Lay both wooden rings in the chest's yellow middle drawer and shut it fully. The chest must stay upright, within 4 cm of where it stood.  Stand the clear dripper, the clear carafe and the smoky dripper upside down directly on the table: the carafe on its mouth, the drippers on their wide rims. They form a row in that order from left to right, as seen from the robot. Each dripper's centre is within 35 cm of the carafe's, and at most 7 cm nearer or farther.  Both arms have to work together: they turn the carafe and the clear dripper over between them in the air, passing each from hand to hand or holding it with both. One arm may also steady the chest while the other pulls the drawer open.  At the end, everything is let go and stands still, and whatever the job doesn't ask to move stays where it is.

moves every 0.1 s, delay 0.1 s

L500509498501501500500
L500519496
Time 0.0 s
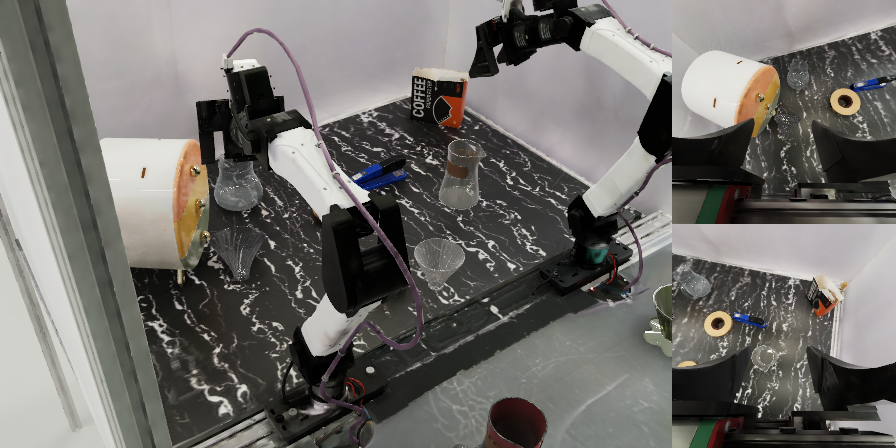C538 R574660586440547565573497569089 L455663509465542583593509535089

L499532493503502499493
L498536492505503500493
L497520496507503501494
L498517499509505502494
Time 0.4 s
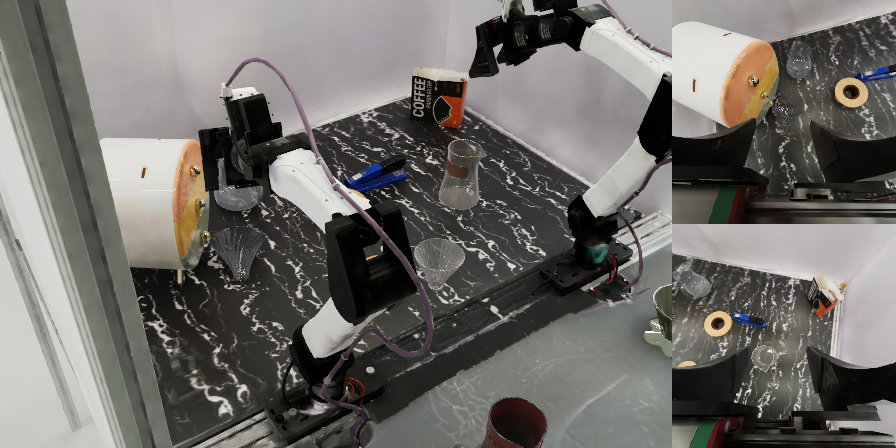C538 R574660586440547565573497569089 L455676505466547582593506535083

L498516501511506503494
L498519500510505503495
L499524498509506503493
L499523500510507504494
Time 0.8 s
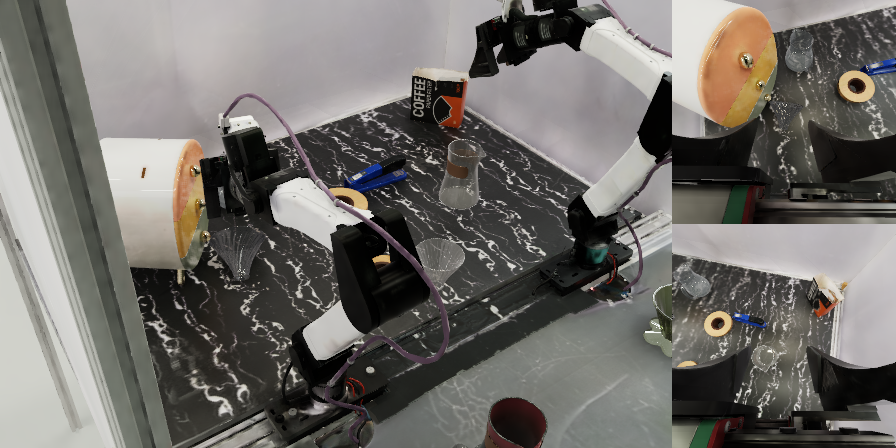C538 R574660586440547565573497569089 L455687503468544584594503534077

L498521499510506504495
L499524499510506504493
L499523500511507504494
L498520500511507504495
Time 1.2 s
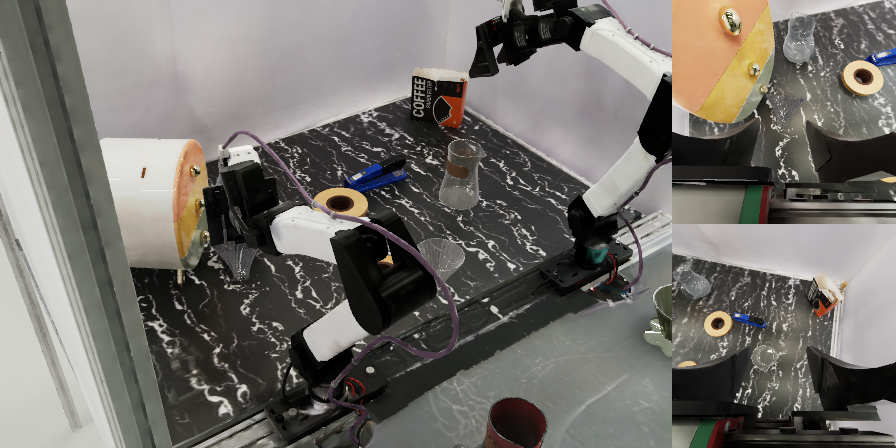C538 R574660586440547565573497569089 L455699500470542586595501532069

L498523499510507504494
L498522501510507505494
L499515502509507505500
L499512503508506505500
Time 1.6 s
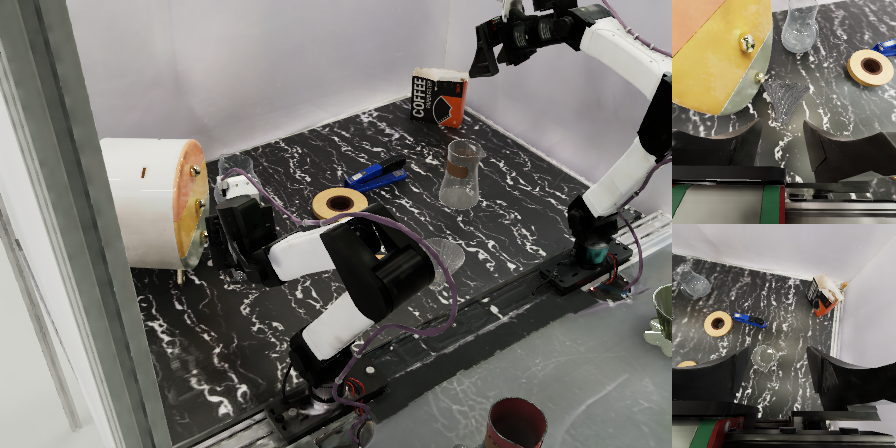C538 R574660586440547565573497569089 L455711498473539588595497530062

L498505506508505506500
L498506505507505506500
L499506503506504505500
L498502503506503505500
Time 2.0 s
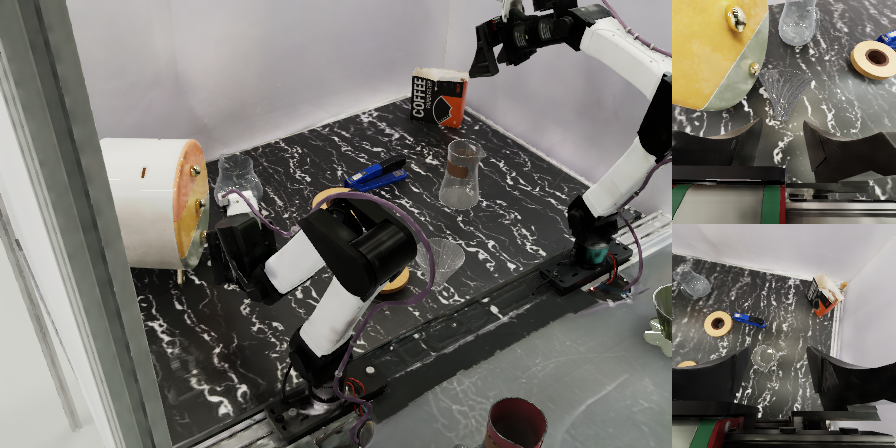C538 R574660586440547565573497569089 L454717498475537590596497528062

L498500503506503506500
L499500503505503505500
L499502502504503504500
L499502502503503504500
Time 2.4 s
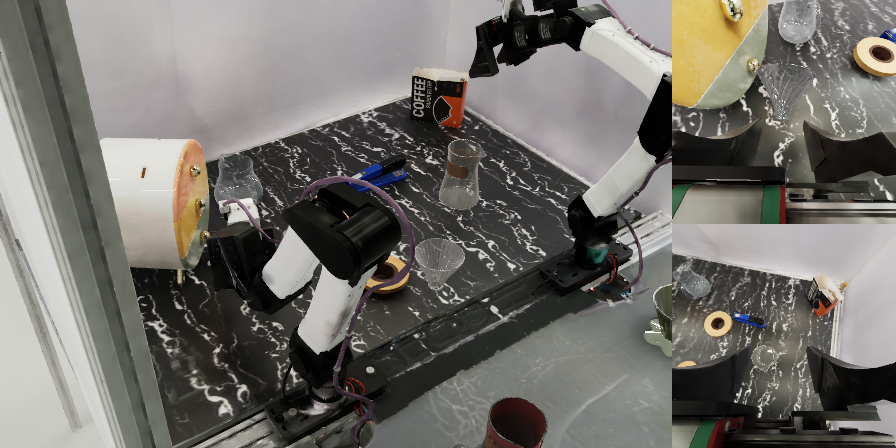C538 R574660586440547565573497569089 L454720498475535590596498527062

L499502502503502504500
L500502501503502503500
L501499501503502503500
L501496501503502503500
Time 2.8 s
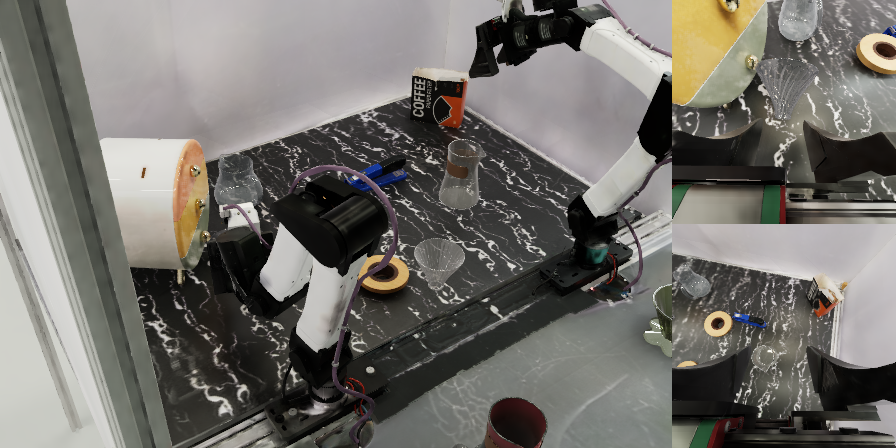C538 R574660586440547565573497569089 L454722498475534591596498527062

L501495501503502503500
L501496501502502503500
L502497500502502502500
L502498500501502502500
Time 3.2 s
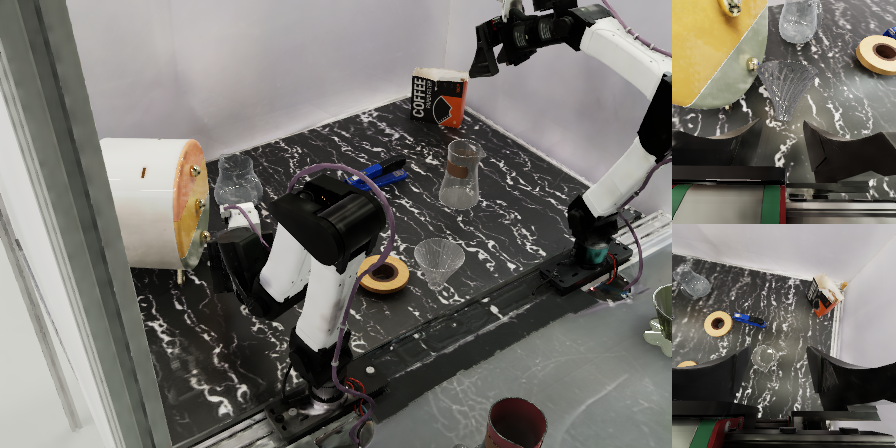C538 R574660586440547565573497569089 L454722499475532591596499527062

hold
hold
hold
hold
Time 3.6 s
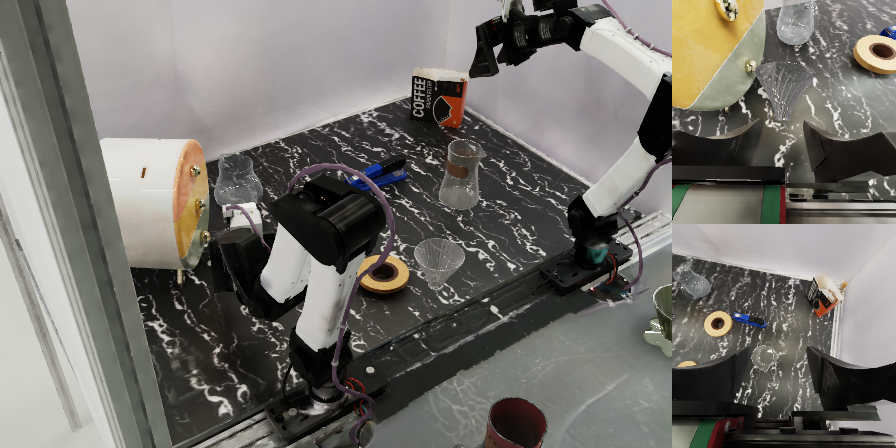C538 R574660586440547565573497569089 L454721499476531592597500525062

hold
L498504502
L498508505
L497514509500501499500
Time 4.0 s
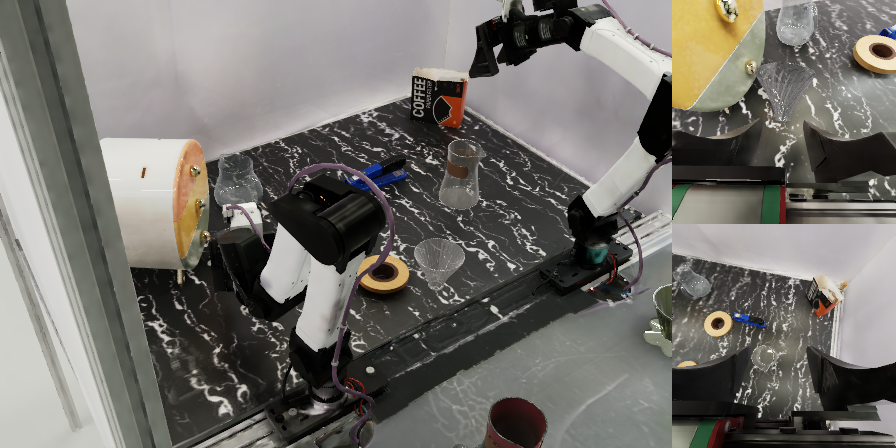C538 R574660586440547565573497569089 L454722499476531592597501525062

L496515511
L496509513
L495502515504501503500
L493496516505501504500
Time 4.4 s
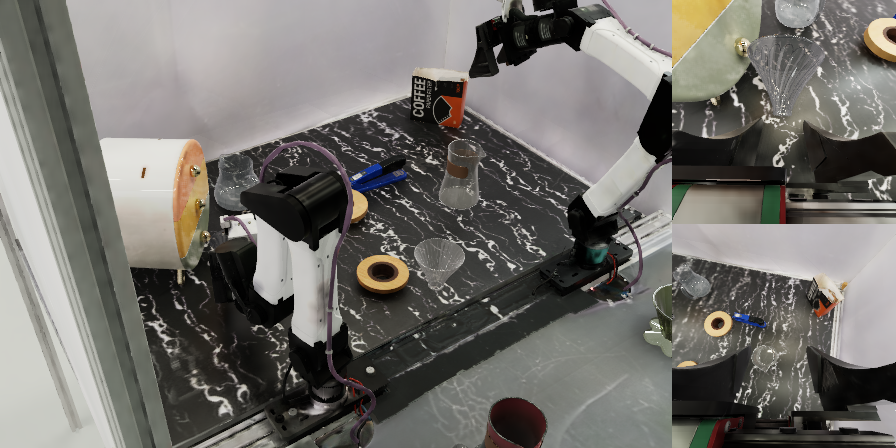C538 R574660586440547565573497569089 L454729499477536591597498525062

L492496516504501504500
L492496515504500503500
L494497515503500503500
L495500514503500502500
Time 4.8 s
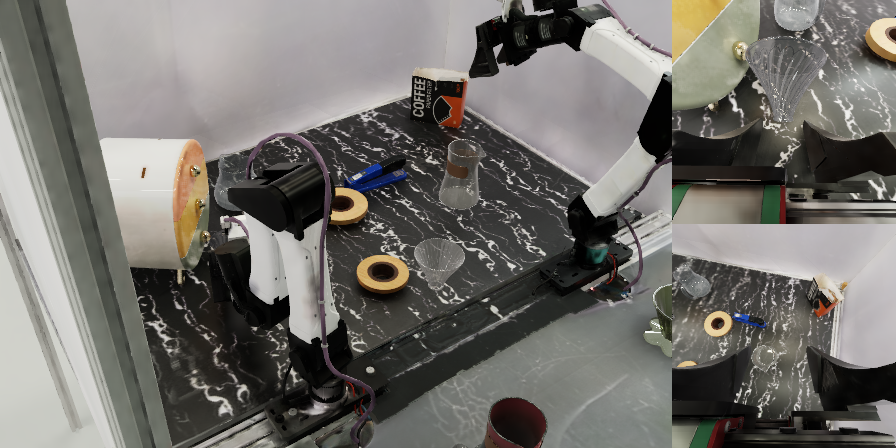C538 R574660586440547565573497569089 L453731502478533592597499524062

L495499512
L494497510
L494495508
L495496507
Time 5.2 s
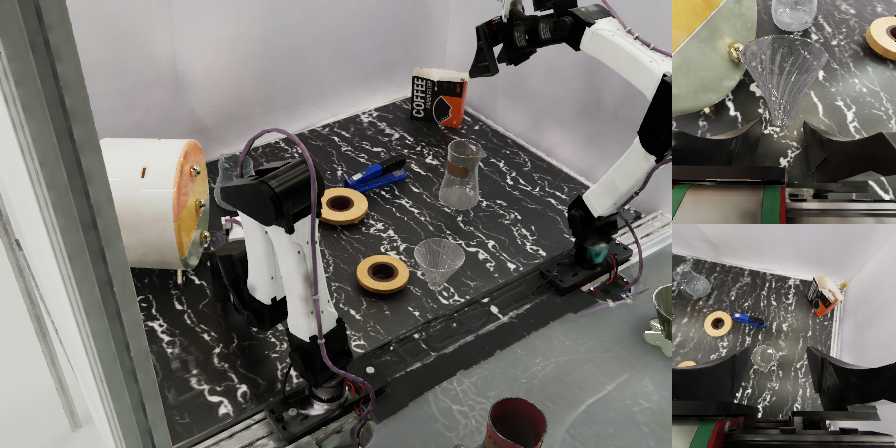C538 R574660586440547565573497569089 L453731503479532592597500523062

L496497506
L496498506
L496498505
L497499503
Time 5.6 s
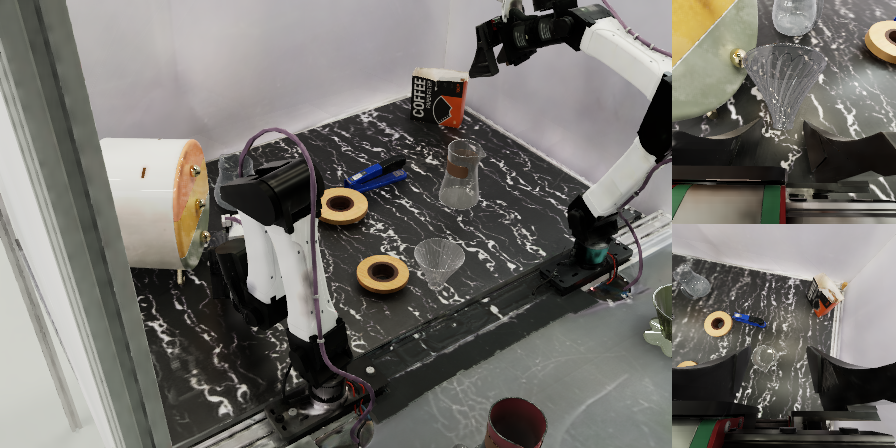C538 R574660586440547565573497569089 L452731504478531593597501523062

hold
L500501500499500499460
L500501499499500499460
L501501499499500499460
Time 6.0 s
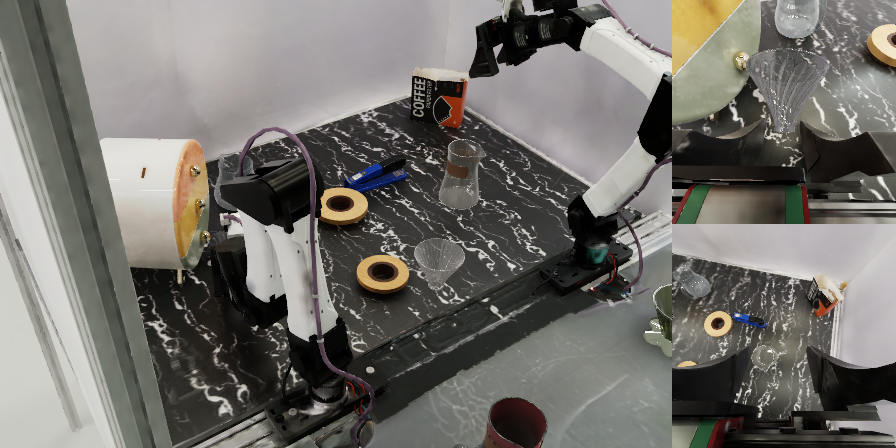C538 R574660586440547565573497569089 L451730505477530592597501524043

L501501499499500499466
L501501499499500499466
L501501499499500500466
hold
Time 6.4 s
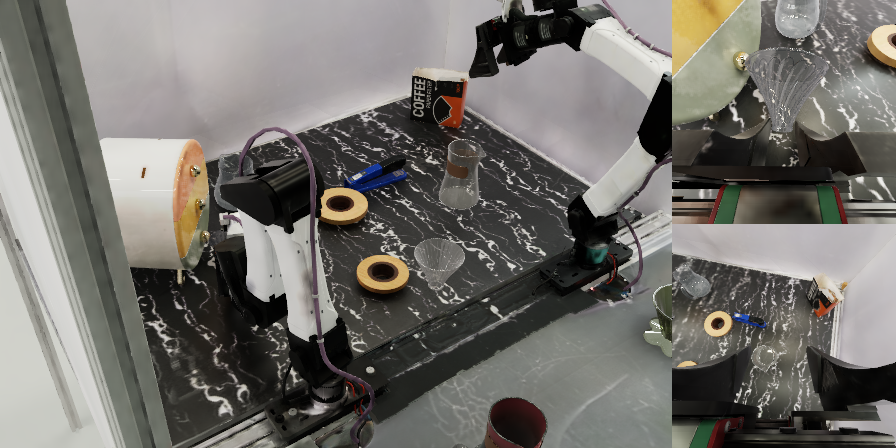C538 R574660586440547565573497569089 L451730505477531592597500524035

L501501499
hold
hold
hold
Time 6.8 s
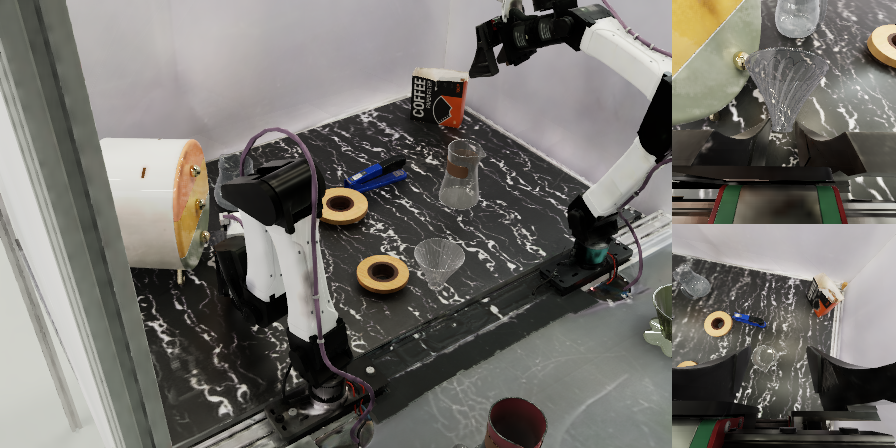C538 R574660586440547565573497569089 L451730505477531592597500524035

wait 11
L505496499
L509491498
L515484498
L517478499
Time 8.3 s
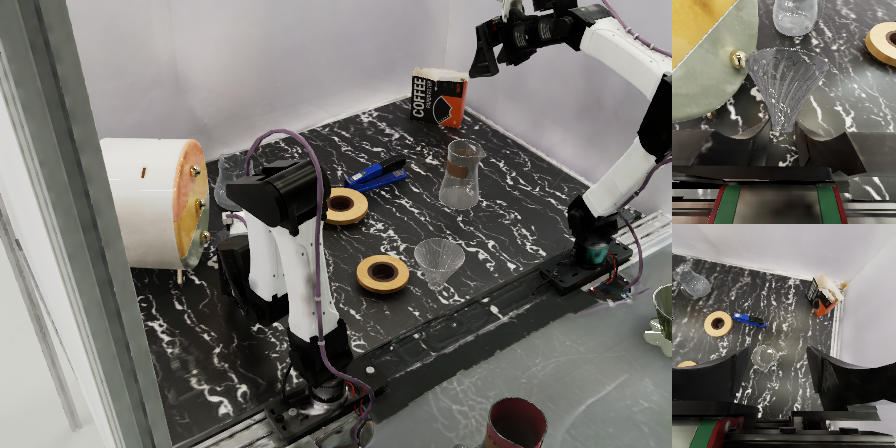C538 R574660586440547565573497569089 L454730504478533592597500524035

L517474502501499498490
L517475504500497496490
L519481505496494492490
L520486506494492489490
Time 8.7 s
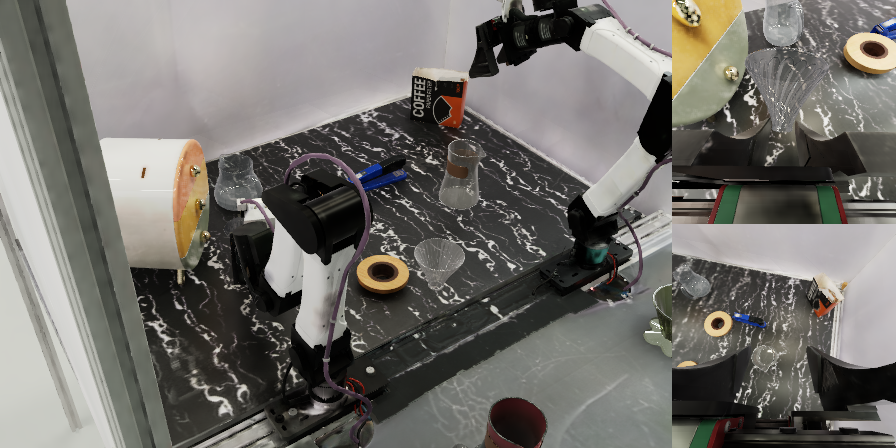C538 R574660586440547565573497569089 L461722505479532592598501522035

L520488508491490486490
L518485511490488485490
L520483512489486483490
L523482512488484482490
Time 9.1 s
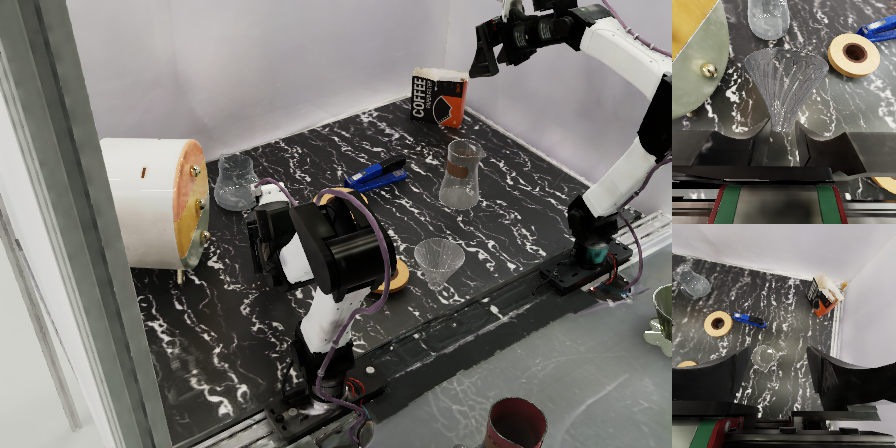C538 R574660586440547565573497569089 L470719507480543588597494525035

L526482512487483481490
L529481512486482480490
L530480513486481479490
L532482514485480478490
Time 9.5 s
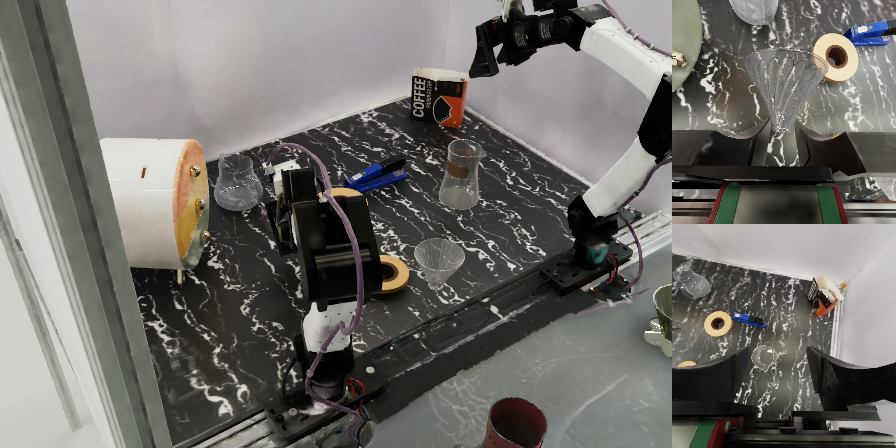C538 R574660586440547565573497569089 L482714511482558579592482534035

L520489509488483484490
L521491508488483484490
L525490509488483483490
L533485515487482481490
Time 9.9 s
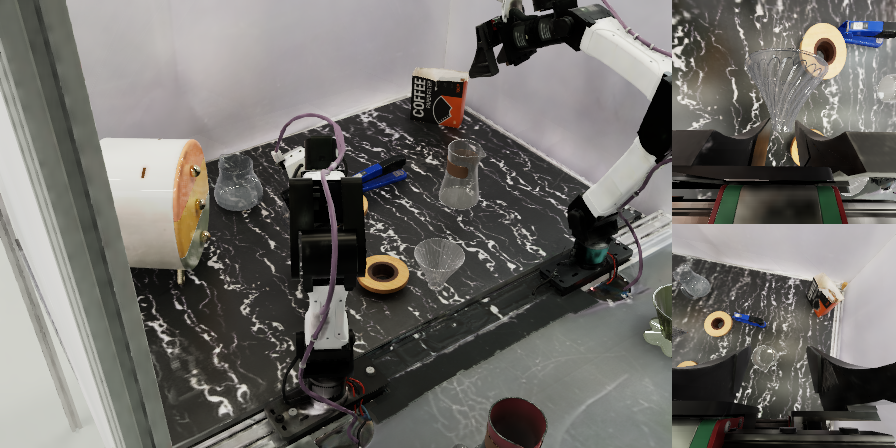C538 R574660586440547565573497569089 L491711513484573567584475547035

L539482520487483480490
L539484518486482479490
L539487515484481479490
L542490513483482478490
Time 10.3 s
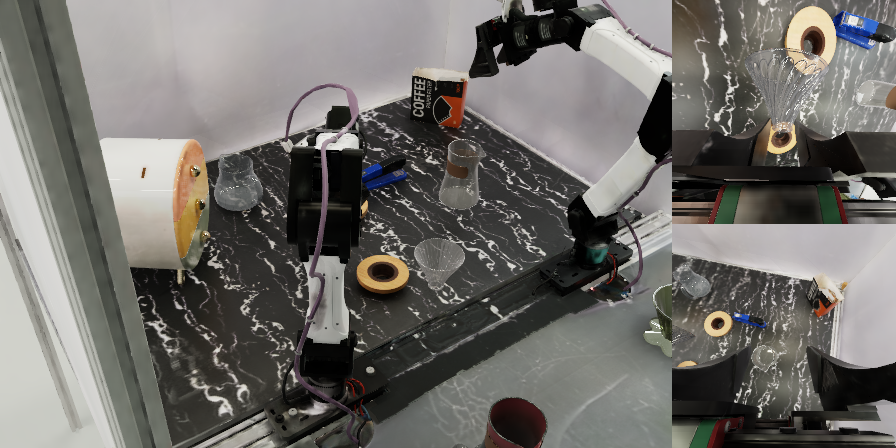C538 R574660586440547565573497569089 L503706519490584554573469561035

L545491512483483477490
L546493512483483476490
L547493512483483476490
L548494512483484476490
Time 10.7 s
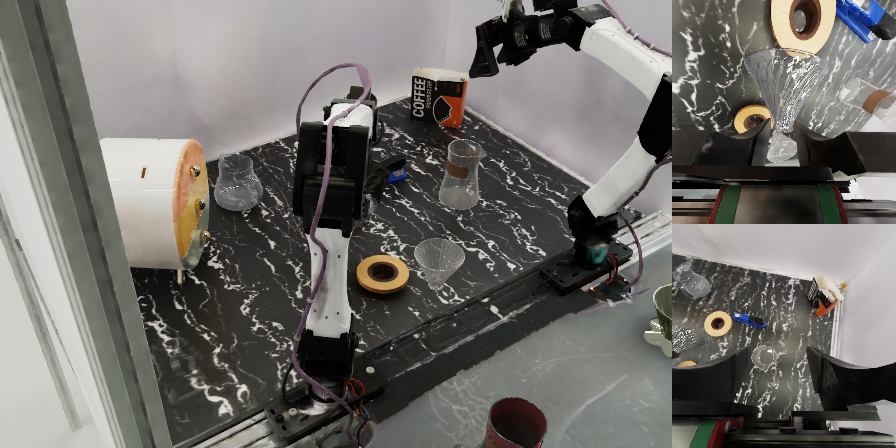C538 R574660586440547565573497569089 L515704523500592539558468575035

L549494512482484476490
L550495512482485475490
L550495512481485475490
L550496512481485475490
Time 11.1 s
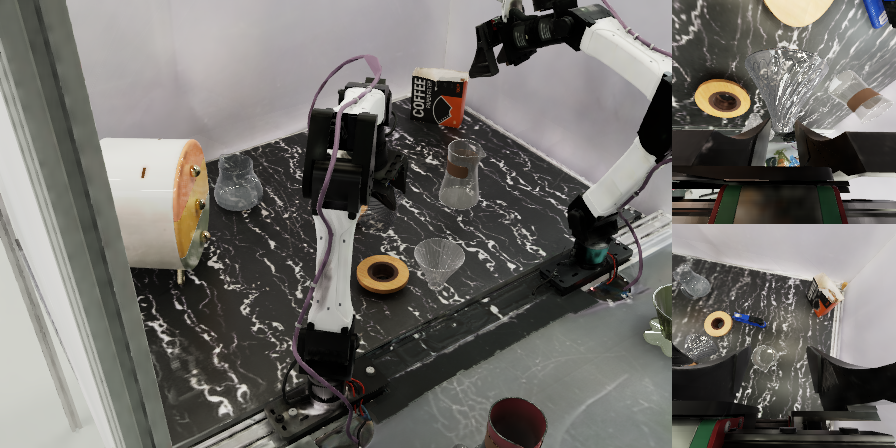C538 R574660586440547565573497569089 L529704528515596525543471586035

L551496512481485475490
L552497511480485475490
L552497511480485475490
L552497512480485475490
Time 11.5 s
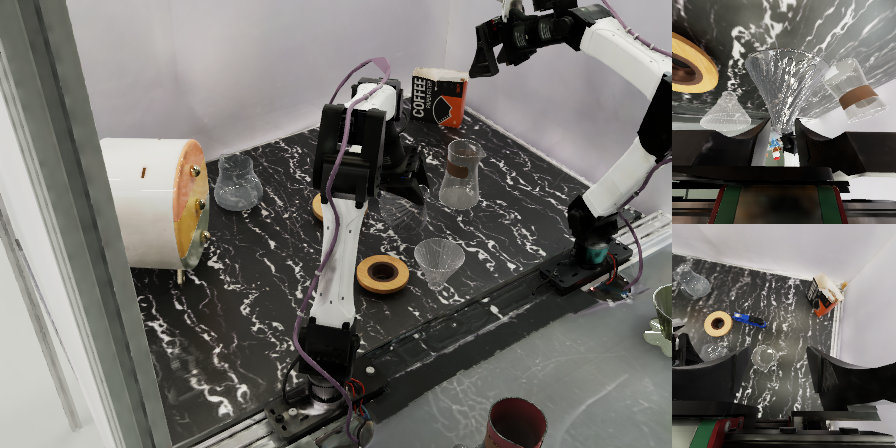C538 R574660586440547565573497569089 L542705532531594512527479594035

L552497512480485474490
L549497512481486475490
L546497512482487477490
L535503511487490481490
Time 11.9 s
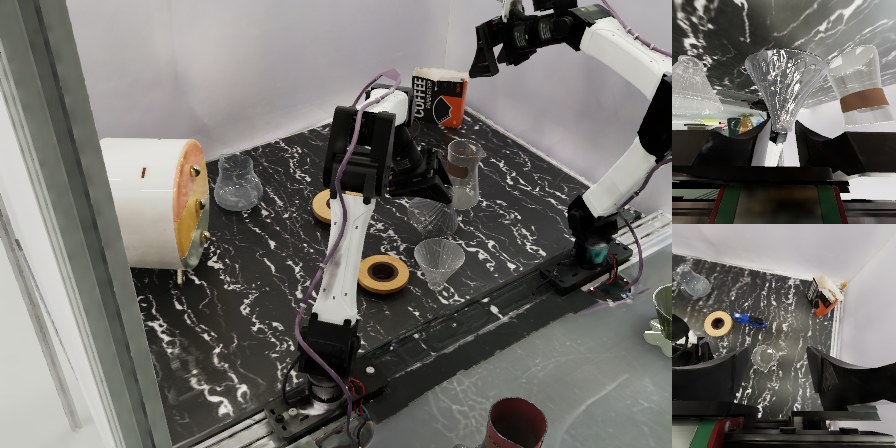C538 R574660586440547565573497569089 L555708535547588502513491599035

L525507510491492485490
L517509508494494488490
L512507505495496490490
L509509504496497492490
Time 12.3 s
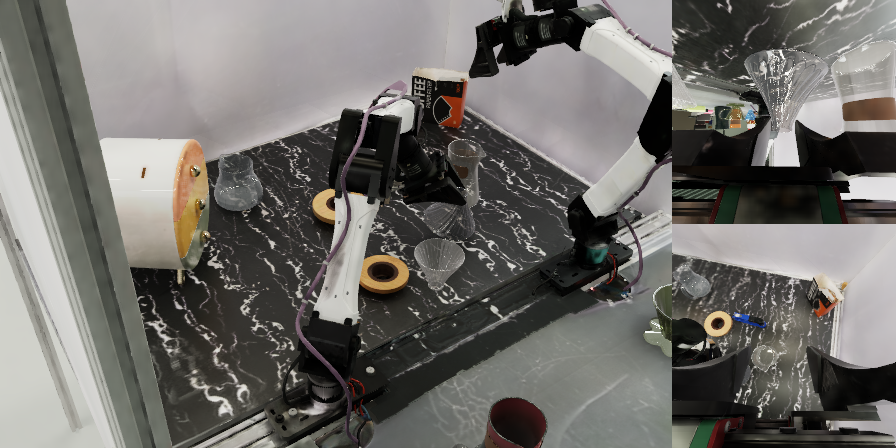C538 R574660586440547565573497569089 L561711537555584499506497600035

L507510503496498493490
L507510502496498494490
L506510501496499494490
L506510501496499494490
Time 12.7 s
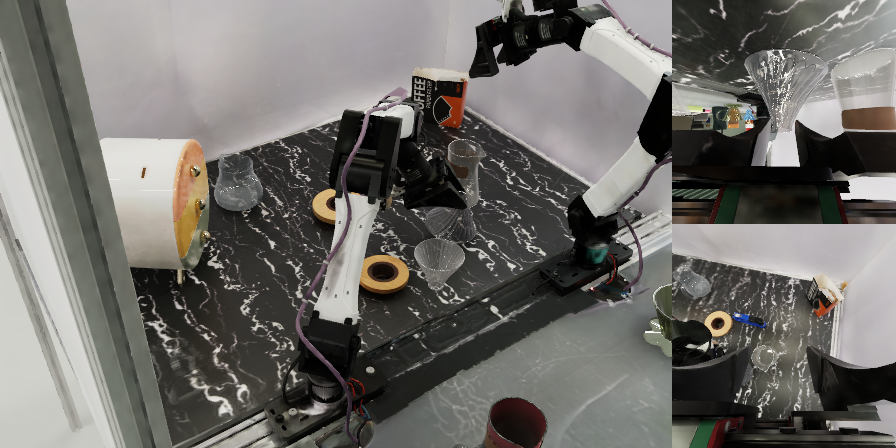C538 R574660586440547565573497569089 L562713537556583499505497600035

L505510501497499494490
L506510501497499494490
L506507500497499494490
L506504501497499494490
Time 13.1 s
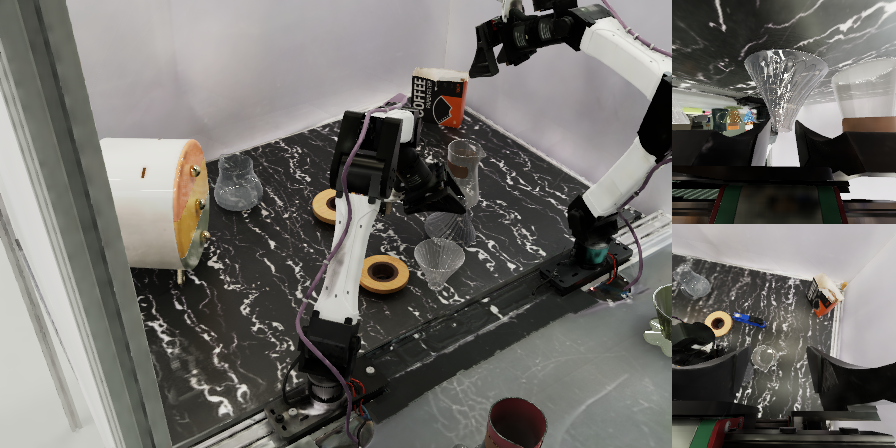C538 R574660586440547565573497569089 L562716537556583499505497600035

L505503501496499495490
L504503500496499496490
L504503500496499496490
L504503500496499496490
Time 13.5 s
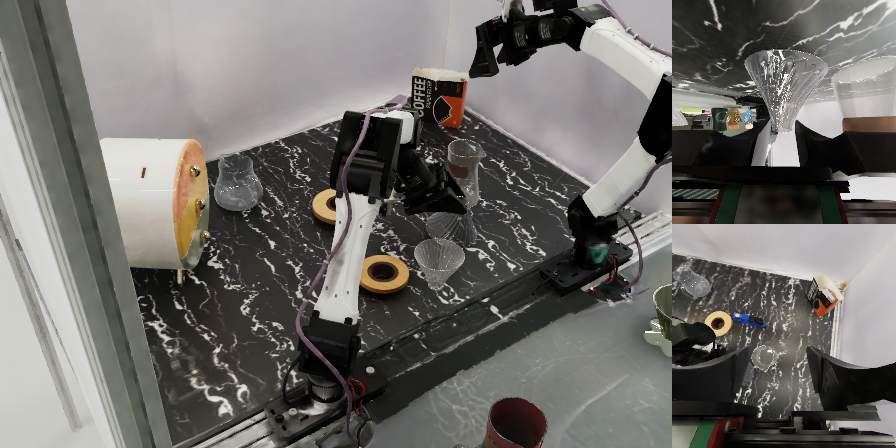C538 R574660586440547565573497569089 L562716538557582499505497600035

L503502500496499496490
L502502501497499498490
hold
hold
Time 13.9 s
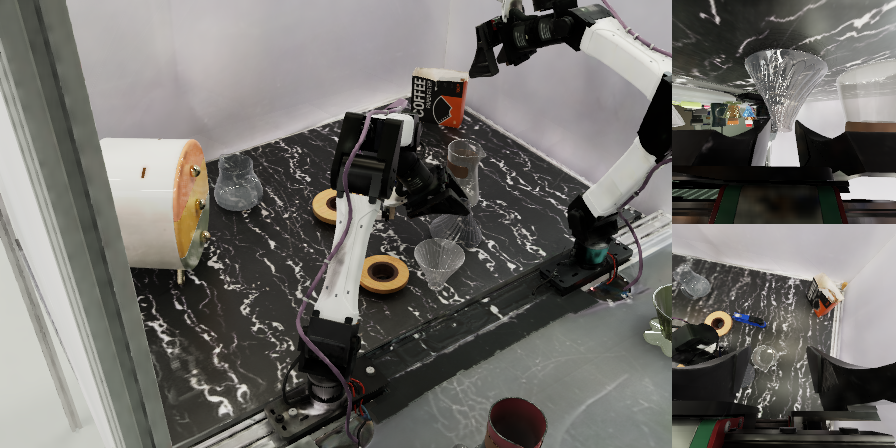C538 R574660586440547565573497569089 L564717537561579497505501600035

hold
hold
hold
L499500500501500501526
L499500500501500501526
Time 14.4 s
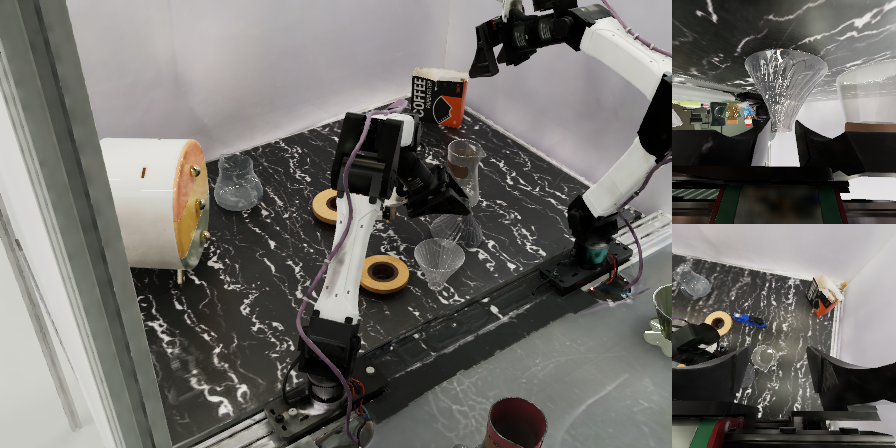C538 R574660586440547565573497569089 L564717537561579496505501600035

L499500500501500501525
hold
L496489500
L493478500
